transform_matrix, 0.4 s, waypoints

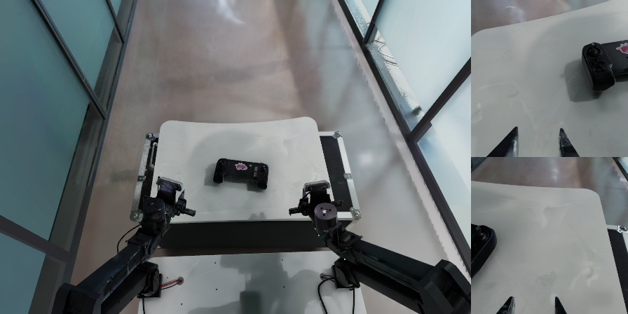R 264 -222 151, 92 8 -38, 10 -99 5, 27. L 283 219 152, 87 -26 -42, -33 -94 -9, 28. Camera -158 35 1041, 54 -1 -84, -4 -100 -1
right matrix: 0.373 0.105 0.922 0.264 0.084 -0.993 0.079 -0.222 0.924 0.048 -0.379 0.151; gripper: 0.027
left matrix: 0.375 -0.326 0.868 0.283 -0.211 -0.942 -0.262 0.219 0.903 -0.085 -0.422 0.152; gripper: 0.028

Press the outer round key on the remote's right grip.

right matrix: 0.534 0.140 0.834 0.287 0.085 -0.990 0.112 -0.143 0.841 0.011 -0.540 0.111; gripper: 0.000
left matrix: 0.425 -0.717 0.553 0.329 -0.521 -0.693 -0.498 0.108 0.740 -0.077 -0.668 0.112; gripper: 0.000
